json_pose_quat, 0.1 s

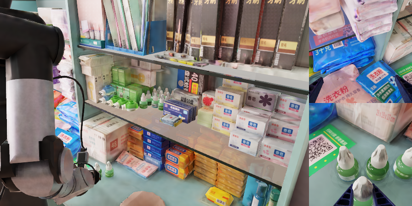R 218 -28 53, 58 64 -50, 74 -68 0, 26. L 242 414 381, 75 -31 -59, -38 -92 0, 103. Camera -227 -765 749, 71 59 -39, 64 -77 1
{"right": {"position": [0.218, -0.028, 0.053], "rotation": [0.203, -0.793, -0.348, -0.458], "gripper": 0.026}, "left": {"position": [0.242, 0.414, 0.381], "rotation": [0.089, 0.874, -0.174, 0.445], "gripper": 0.103}}

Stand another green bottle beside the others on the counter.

{"right": {"position": [0.220, -0.029, 0.049], "rotation": [0.204, -0.791, -0.351, -0.457], "gripper": 0.040}}
